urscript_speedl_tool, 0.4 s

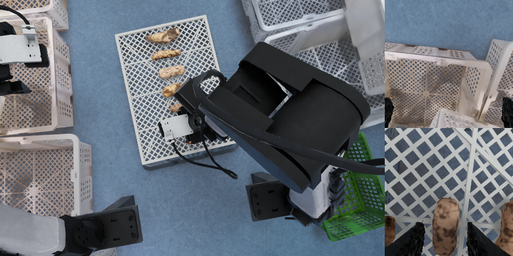R -16 696 69, -37 93 -3, -32 -10 94, 38. L -377 518 174, 1 100 -2, 22 -2 -97, 93. Camera 862, 1 100 9, 100 -1 0

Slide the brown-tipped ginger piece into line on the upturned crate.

speedl(in_tool([0.039, 0.014, -0.077, -0.04, 0.03, -0.01]), a=5) # right
rq_move(149) # right
speedl(in_tool([0.000, 0.000, 0.000, 0.00, 0.00, 0.00]), a=5) # left
rq_move(0) # left
